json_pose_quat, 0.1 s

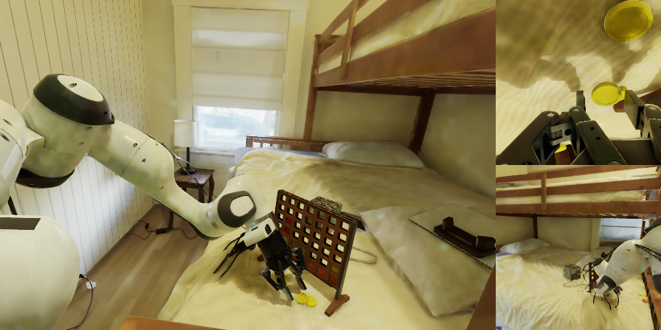R 552 -155 128, -9 -63 -77, 88 -42 24, 44. Camera 30 -280 641, 83 47 -30, 51 -86 5
{"arm": {"position": [0.552, -0.155, 0.128], "rotation": [0.266, 0.816, 0.468, -0.210], "gripper": 0.044}}

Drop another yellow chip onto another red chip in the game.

{"arm": {"position": [0.554, -0.160, 0.135], "rotation": [0.275, 0.809, 0.471, -0.220]}}
